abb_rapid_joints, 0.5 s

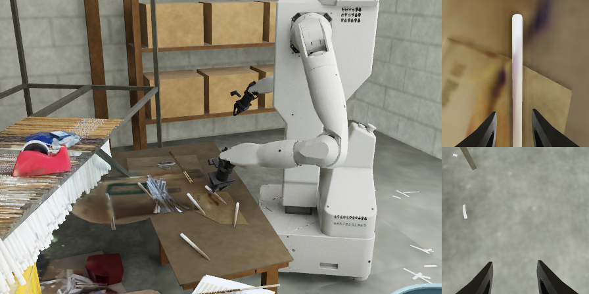R joints 33 -47 -23 82 -59 -34 -4, 363 -755 135, 52 -27 -81, -46 -89 0, 41. L joints -16 31 -23 -102 -10 38 34, 364 146 41, 29 -40 -87, -82 -58 0, 32. Torso joints -537. Base. Camera 121 1944 900, 12 -93 -34, -99 -12 0
T_ROB_R: MoveAbsJ [33.3,-46.7,-23.5,81.9,-59.4,-34.0,-4.2], vmax, fine, tool0;
T_ROB_R: g_MoveTo 40.6;
T_ROB_L: MoveAbsJ [-16.1,31.2,-23.4,-102.2,-10.0,37.8,33.9], vmax, fine, tool0;
T_ROB_L: g_MoveTo 32.3;
Set_torso [-537.5];
Set_base [0.0,0.0,0.0];

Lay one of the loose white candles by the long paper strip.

T_ROB_R: g_MoveTo 42.1;
T_ROB_L: MoveAbsJ [-14.2,29.4,-24.8,-99.0,-10.5,36.7,33.9], vmax, fine, tool0;
Set_base [-0.1,0.3,0.0];
